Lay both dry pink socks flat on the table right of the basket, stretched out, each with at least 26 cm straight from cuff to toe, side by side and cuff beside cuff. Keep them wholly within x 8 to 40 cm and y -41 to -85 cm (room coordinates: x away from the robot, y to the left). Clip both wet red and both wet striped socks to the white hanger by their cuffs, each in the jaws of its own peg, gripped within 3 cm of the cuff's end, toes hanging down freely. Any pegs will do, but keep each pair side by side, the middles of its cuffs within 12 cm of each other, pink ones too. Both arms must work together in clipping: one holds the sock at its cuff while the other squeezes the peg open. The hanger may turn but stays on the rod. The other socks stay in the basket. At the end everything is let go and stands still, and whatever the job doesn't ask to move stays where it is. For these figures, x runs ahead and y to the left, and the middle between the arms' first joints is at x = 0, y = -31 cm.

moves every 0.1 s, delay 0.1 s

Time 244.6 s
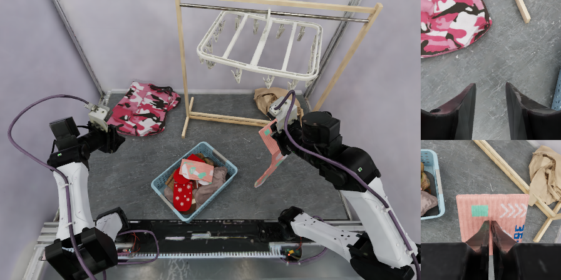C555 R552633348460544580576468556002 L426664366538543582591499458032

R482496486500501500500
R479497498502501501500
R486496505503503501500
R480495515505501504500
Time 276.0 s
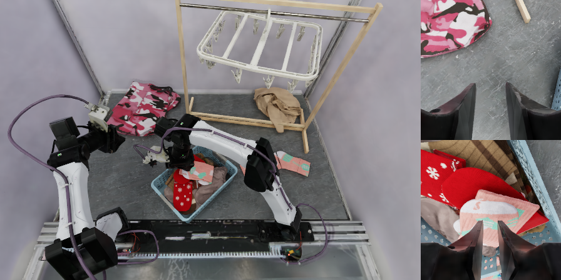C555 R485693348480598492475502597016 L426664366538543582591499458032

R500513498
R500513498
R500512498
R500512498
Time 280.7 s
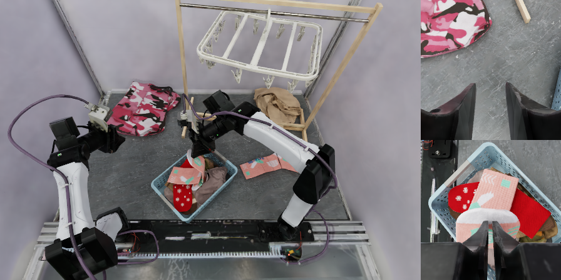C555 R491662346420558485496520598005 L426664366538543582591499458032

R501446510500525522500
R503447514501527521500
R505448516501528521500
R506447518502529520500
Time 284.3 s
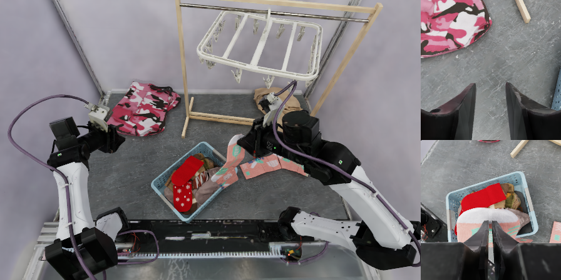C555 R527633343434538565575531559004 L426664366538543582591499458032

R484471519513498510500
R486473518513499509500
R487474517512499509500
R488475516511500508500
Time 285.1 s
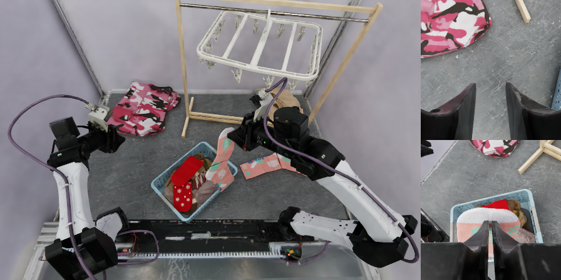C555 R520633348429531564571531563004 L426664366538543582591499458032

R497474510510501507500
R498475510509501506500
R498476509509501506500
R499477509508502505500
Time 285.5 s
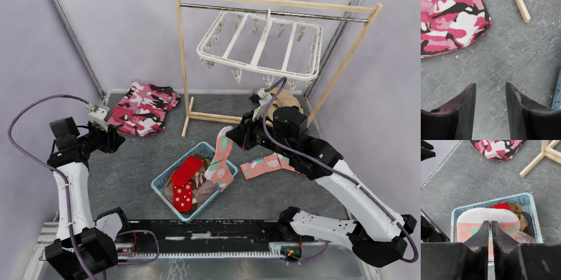C555 R520632349429529564570531564004 L426664366538543582591499458032

R499478508508502505500
R499482506506501504500
R500485505505501504500
R501488503503501503500
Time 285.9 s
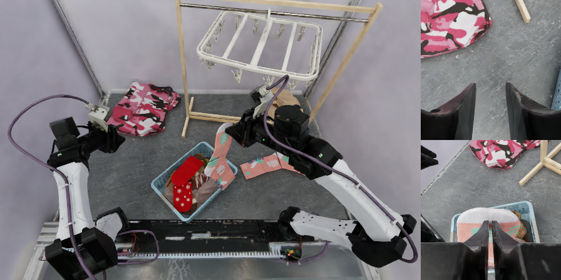C555 R519629351428523566570530565004 L426664366538543582591499458032

R501492501
R501495499
R501497498
R500498498
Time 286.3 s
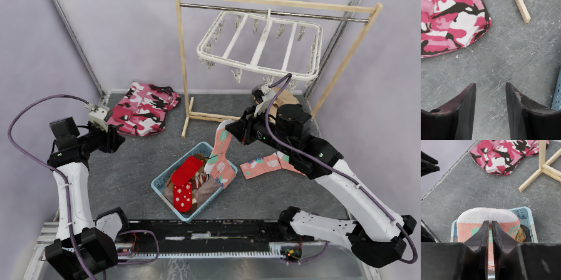C555 R519627351428521566569530566004 L426664366538543582591499458032

hold
hold
hold
hold
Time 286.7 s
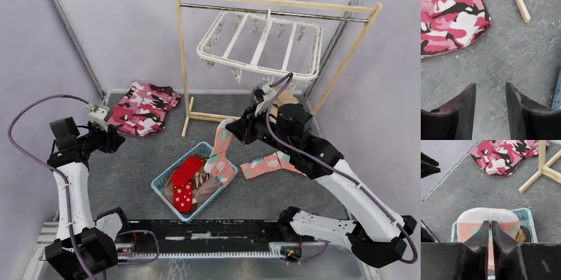C555 R519626351428520567570530565004 L426664366538543582591499458032

R513505499497507498500
R525509498495515497500
R536513496493521496500
R543516494492524495500
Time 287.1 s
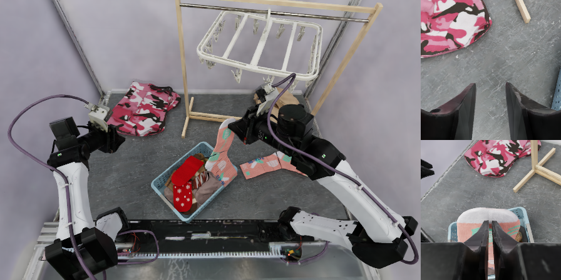C555 R523626351435522573575530559004 L426664366538543582591499458032

R546519496491526494500
R547522498490528493500
R545526497489529493500
R544526496490528494500
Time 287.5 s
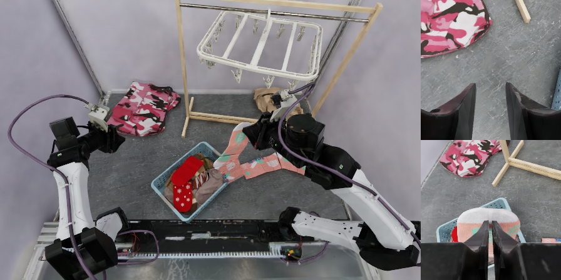C555 R535628349453527584587531539004 L426664366538543582591499458032

R535523497492523495500
R533522497493521495500
R529519496495520496500
R527517494495518496500
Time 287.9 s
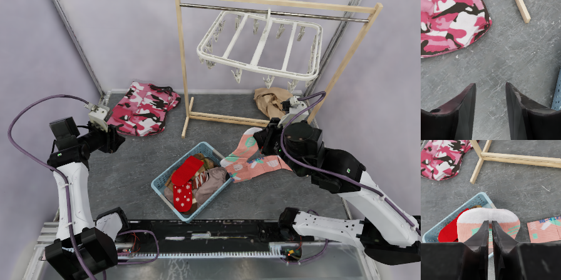C555 R542632347470532590593531520004 L426664366538543582591499458032

R522515496496514496500
R521514497497514496500
R519514498497512496500
R517514496497511495500
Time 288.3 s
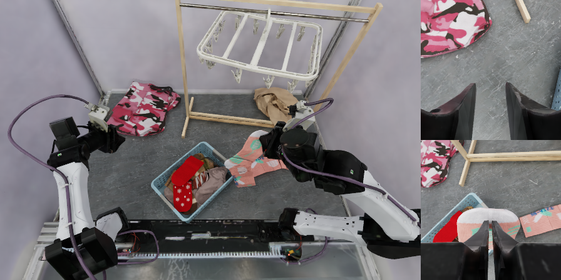C555 R546633346478534592594532511004 L426664366538543582591499458032

R517514497497511495500
R516514497497511495500
R516515497497511494500
R514513498497509494500
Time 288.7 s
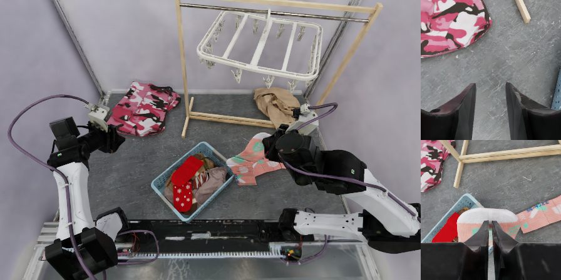C555 R549634344486536592594533502004 L426664366538543582591499458032

R512511499498506494500
R511510500499505494500
R509509500499503494500
R509508500499503494500
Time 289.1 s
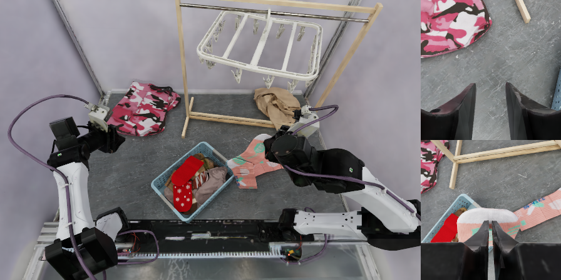C555 R550635344489537592594534498004 L426664366538543582591499458032

R508508500499502493500
R507508500500502494500
R505506500500502495500
R502505500500501497500
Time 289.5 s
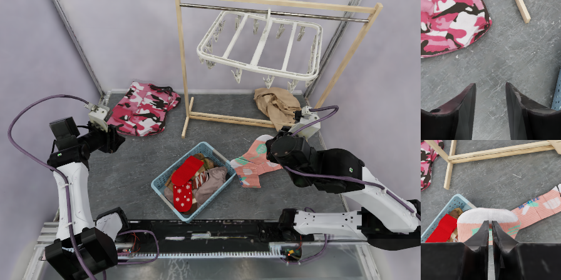C555 R552636344492537593595530496004 L426664366538543582591499458032

R500504500
R499504500
R498503500
R498503500
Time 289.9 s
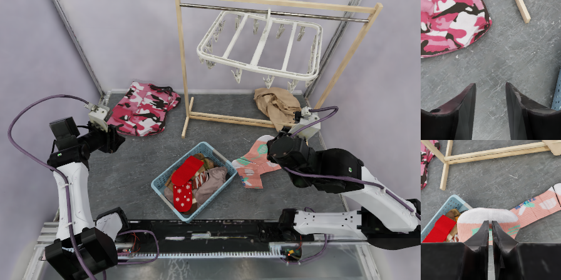C555 R552636344493537592596529496004 L426664366538543582591499458032

R498502500
R499502500
hold
hold
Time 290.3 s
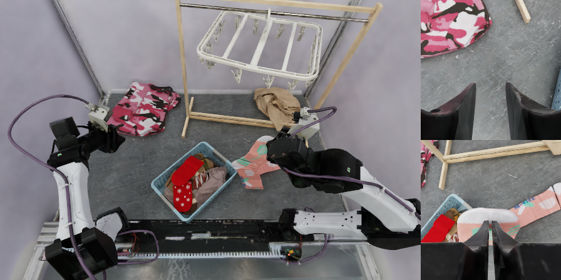C555 R552637344493538592596528496004 L426664366538543582591499458032

hold
R499498500
R499498500
R504502514500505501500
R508506528499510501500
R512510540498514501500
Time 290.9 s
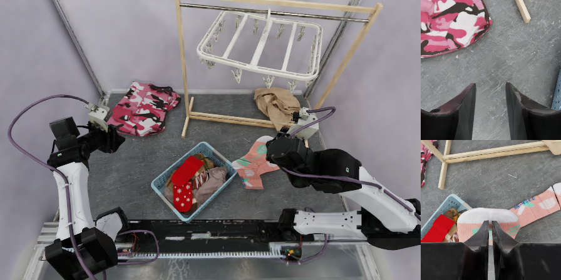C555 R554638347499538593596527490004 L426664366538543582591499458032

R505507530498508501500
R498506531499505502500
R497507533499505502500
R503510542498509502500
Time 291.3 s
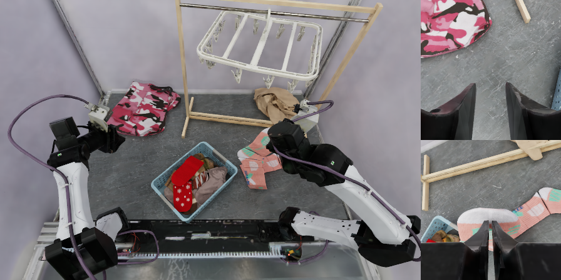C555 R559641356512539591593527476003 L426664366538543582591499458032

R502507533499507502500
R504507530498509503500
R511507527498513504500
R521506524497519506500
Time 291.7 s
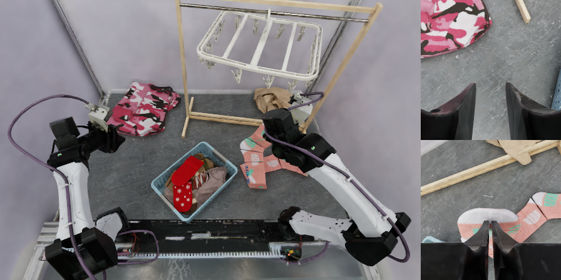C555 R561646365523543587590524464003 L426664366538543582591499458032

R528504520497524507500
R530500513498525508500
R535498508499527507500
R541503502498529506500
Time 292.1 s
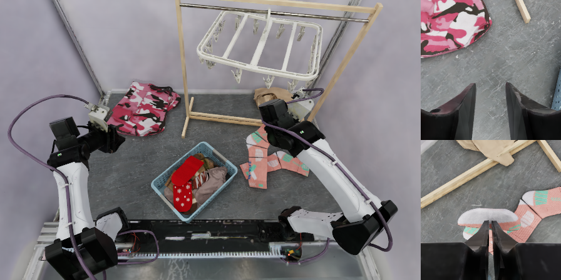C555 R568650372539548578580524445003 L426664366538543582591499458032

R545508499497530506500
R547513493496529506500
R548516490496527507500
R539512489498521506500
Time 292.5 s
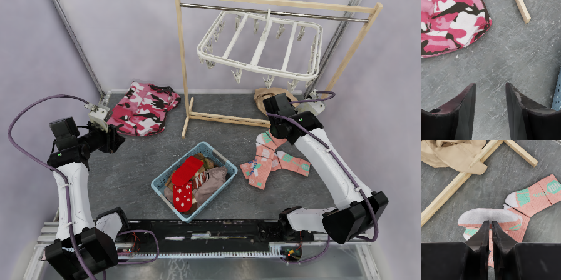C555 R582656372558555560558524422003 L426664366538543582591499458032

R537515487497520506500
R536522486496519506500
R532523486495517506500
R532529484494517507500
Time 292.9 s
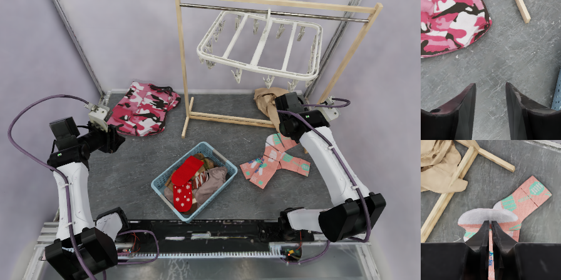C555 R592658370566557549542526413003 L426664366538543582591499458032

R529530483494515508500
R530534481493515509500
R530535481494514509500 L514504496496502502500
R528533483496513510500 L528508492491505504500
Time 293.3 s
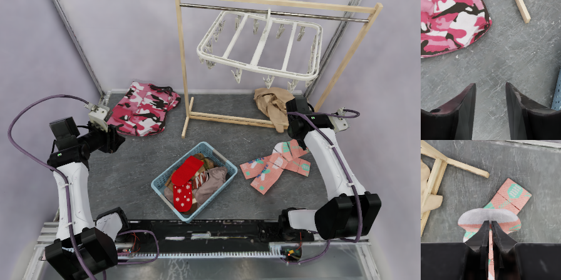C555 R603669364571563531523521405003 L426664366538543582591500458032

R526532484498513510500 L539512487487507507500
R517520489500509508500 L528509488489503505500
R516519490501508508500 L523507488489500506500
R517521489501508508500 L522507488488499507500
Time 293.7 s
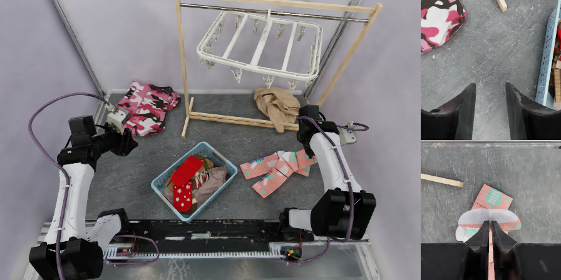C555 R611677360570569520509518402003 L438668363544553572586499448032

R523529485499511509500 L532508486486501508500
R517521488499508507500 L523505490490500507500
R513523489499506508500 L519509490489498508500
R512528489498506509500 L519514491487496509500
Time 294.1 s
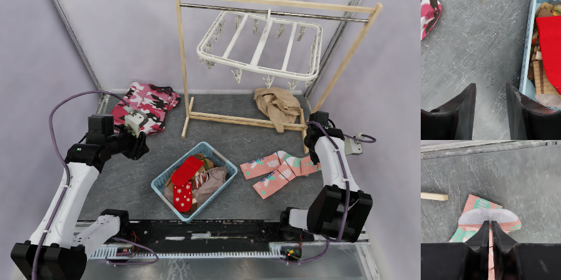C555 R617684355568572511497518402003 L449669359546562564581500442032

R514537484497508511500 L528515489485498510500
R517541481496510512500 L533517488485498510500
R515541482496509513500 L528519489485495511500
R513541483497508513500 L525520490486494512500
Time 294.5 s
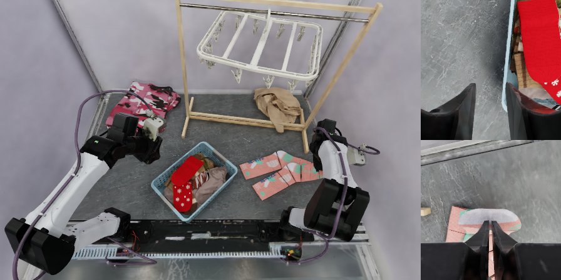C555 R623696349562578500484513402003 L462677354542577549577498437032

R510539482497507515500 L525520490486493512500
R506536482497506516500 L526519492487493512500
R504531484498505517500 L524518492488493511500
R500523489499502514500 L515512495492493508500
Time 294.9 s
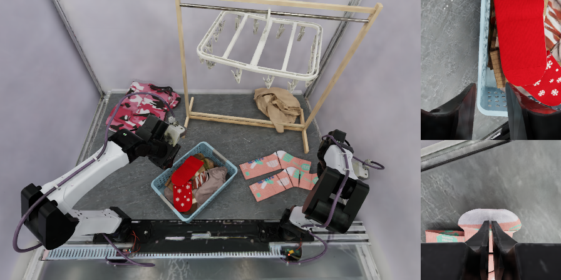C555 R627706342552585491472507404003 L472685349532588535577498437032

R497519490499501513500 L511508496494494507500
R495516491499500513500 L509505497495495506500
R495515490499500512500 L511504498495496506500
R495514489498500512500 L511506497495497506500
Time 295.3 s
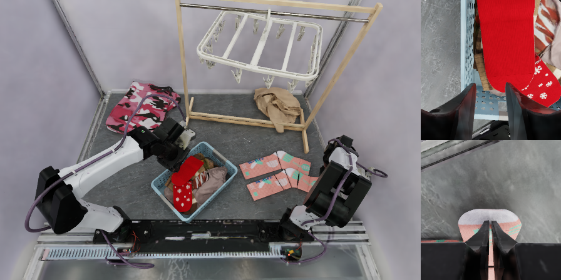C555 R627711340544589489469504405003 L477688348526592530579497439032

R494512491499500511500 L507505496496497506500
R494510492499500510500 L505502497497497505500
R494509493499500509500 L504501498498497505500
R495508493499500508500 L504501499498497505500
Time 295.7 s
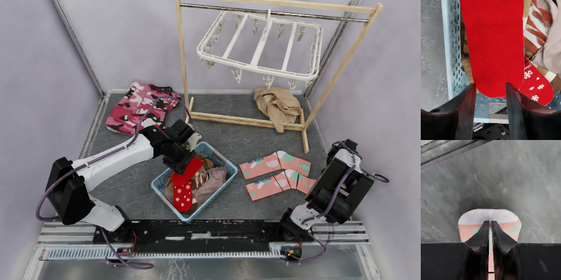C555 R627713338538592488467501406003 L480691346523594525579497439032

R495508493499500508500 L504502499498498505500
R495508493499500508500 L503501499498498504500
R495506494500500507500 L500499499499498504500
R494504495500499506500 L498497500500498503500
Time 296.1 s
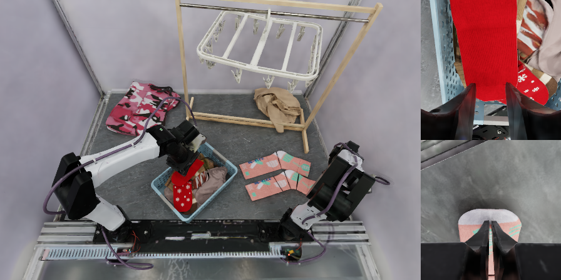C555 R627715337535593487466499406003 L482692346521595523580497439032

R494503496500499505500 L497496500501498503500
R494502496500499505500 L497497501501499503500
R495502496500500504500 L497497501501499503500
R494502496500500504500 L497497501
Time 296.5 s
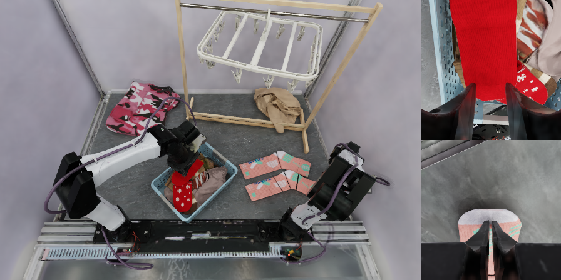C555 R627715337534593487467499406003 L482692346519595523580498440032

R495502496500500504500 L498499500
R495502497500500503500 L498500500
R497500498
R498500499
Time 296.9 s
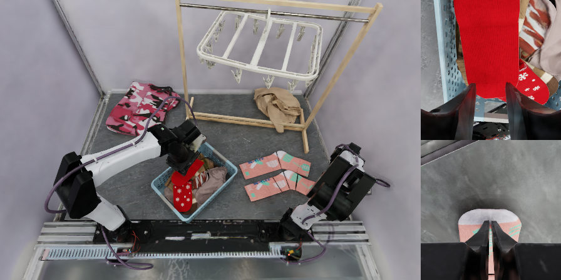C555 R626716336532594488467499406003 L481691346517596523580500440032

hold
hold
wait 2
R500502496
R500504493499502500500
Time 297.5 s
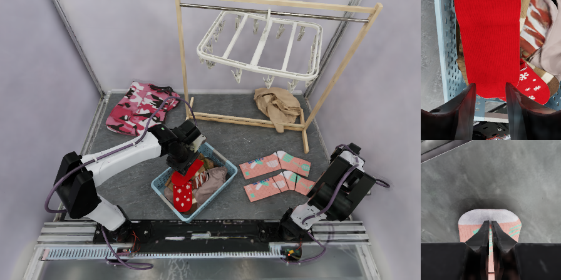C555 R626716336531594488467499406003 L481691346517596523580500440032

R500504494500502500527
R502501497500501499527
R503499501501500498522
R504498502
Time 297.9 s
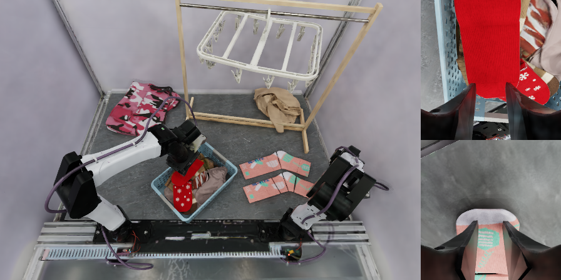C555 R625717334530594486466497406029 L481691346517596523580500440032

R504498502
R504498503
R504498503
R501485503
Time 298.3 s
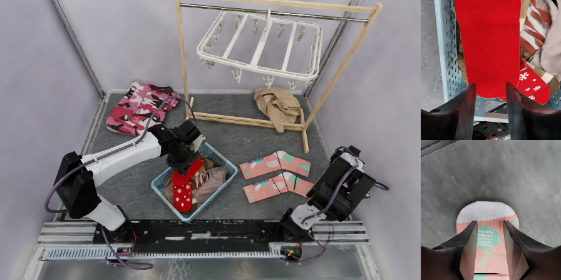C555 R625717334530594486466497406029 L481691346517596523580500440032

R499473503
R494464514501501500500
R491459525502503501500
R485470537501504503500
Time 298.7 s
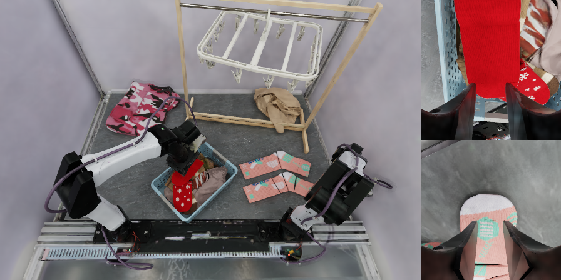C555 R625709337532594488466500406029 L481691346517596523580500440032

R478485540500505505500
R478498534499506507500
R478501535499507508500
R480498537501508506500
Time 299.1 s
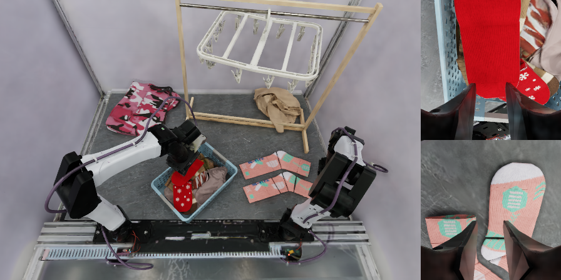C555 R621706348528595488465499406029 L481691346517596523580500440032

R482496539502508505500
R485497529501506504500
R487498522500506504500
R489498519500505504500
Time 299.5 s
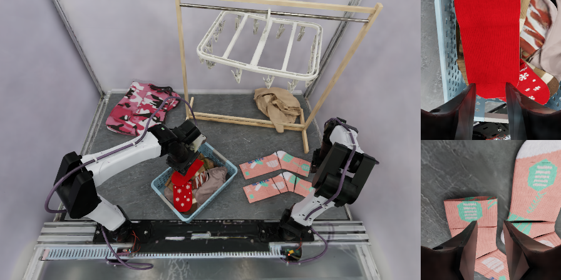C555 R618706357525596489461500408029 L481691346517596523580500440032

R488498520500504504500
R488499519500503504500
R489499517500503504500
R490499514499503503500
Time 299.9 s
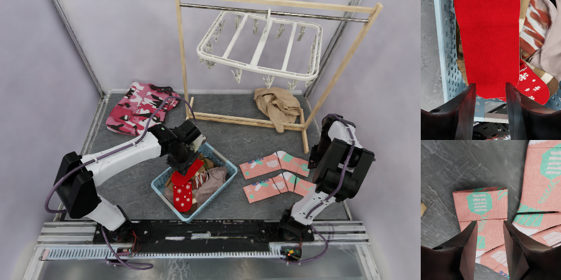C555 R616706362523597489459500409029 L481691346518596523580500440032

R491499514499503503500
R490499513499502503500
R490499513499502503500
R491499511499502503500
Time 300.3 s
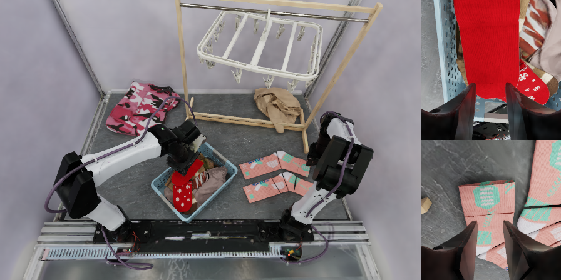C555 R615706365522597489457499409029 L481691346518596523580500440032

R492499508
R494499506
R494499504
R494499504
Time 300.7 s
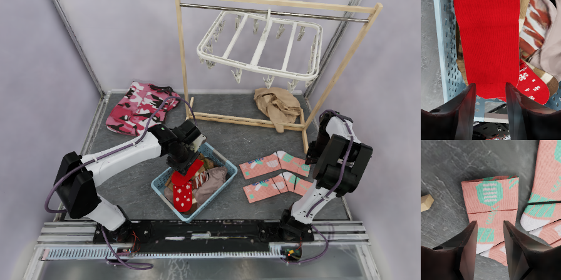C555 R614705366521597489457499410029 L481691346518596523580500440032

R495499505
R495500504
R497500502
R498500499
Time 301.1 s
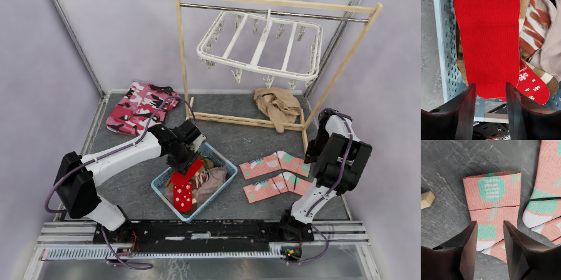C555 R613705367520597488456498410029 L481691346518596523580500440032

hold
hold
hold
hold
